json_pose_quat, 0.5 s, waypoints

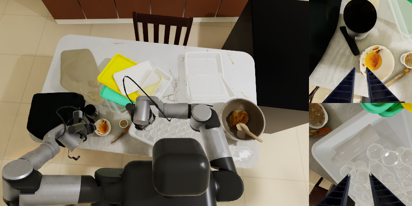R 302 81 96, -1 0 -100, 61 -79 0, 42. L 300 413 101, 39 -3 -92, 18 -98 11, 24. Camera 65 44 1204, 32 -1 -95, -2 -100 0
{"right": {"position": [0.302, 0.081, 0.096], "rotation": [0.000, -0.947, -0.322, 0.003], "gripper": 0.042}, "left": {"position": [0.300, 0.413, 0.101], "rotation": [0.038, 0.974, 0.099, 0.198], "gripper": 0.024}}

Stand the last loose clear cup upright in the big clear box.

{"right": {"position": [0.303, 0.083, 0.093], "rotation": [-0.001, -0.947, -0.321, 0.002], "gripper": 0.040}, "left": {"position": [0.300, 0.410, 0.101], "rotation": [0.041, 0.974, 0.099, 0.198]}}
